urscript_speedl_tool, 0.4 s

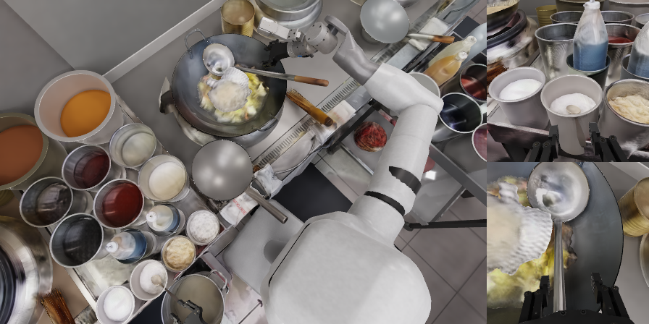R 79 781 624, -56 74 37, 30 -23 92, 50. L -204 873 -230, -83 24 50, 52 1 85, 36. Camera 1079, 0 96 27, 100 0 0

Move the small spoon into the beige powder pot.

speedl(in_tool([0.000, 0.000, 0.000, 0.00, 0.00, 0.00]), a=5) # right
rq_move(80) # right
speedl(in_tool([-0.021, 0.011, -0.023, 0.05, 0.04, -0.01]), a=5) # left
rq_move(128) # left
